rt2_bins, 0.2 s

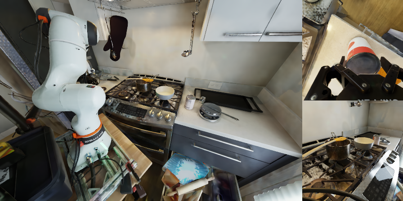R 208 616 86, 7 10 -99, -77 64 1, 89. Camera -13 -456 570, 58 56 -59, 68 -73 -2

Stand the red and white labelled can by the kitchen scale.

0 130 130 126 128 128 128 0
